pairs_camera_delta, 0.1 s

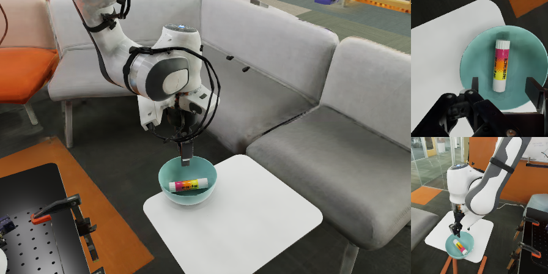R -60 49 889, -3 80 60, -21 -59 78, 63. Camera 744, 0 -79 -61

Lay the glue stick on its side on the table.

position x=+9 y=+9 z=+23 rotation rx=+0.6 ry=+2.2 rz=-0.5 grip=+1
